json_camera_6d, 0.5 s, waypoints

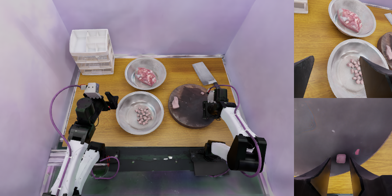R 362 109 979, -1 11 99, 100 -2 1, 34. L -196 -6 830, 24 -69 68, 94 -1 -34, 86. Camera 965, 0 -50 -87
{"right": {"position": [0.362, 0.109, 0.979], "rotation": [-0.017, -0.994, 0.112, 1.000, -0.016, 0.015], "gripper": 0.034}, "left": {"position": [-0.196, -0.006, 0.830], "rotation": [-0.241, -0.725, -0.646, 0.941, -0.011, -0.339], "gripper": 0.086}}

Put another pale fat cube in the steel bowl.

{"right": {"position": [0.363, 0.113, 0.987], "rotation": [-0.028, -0.995, 0.100, 0.999, -0.026, 0.024], "gripper": 0.034}, "left": {"position": [-0.196, -0.006, 0.830], "rotation": [-0.241, -0.724, -0.646, 0.940, -0.009, -0.340], "gripper": 0.086}}
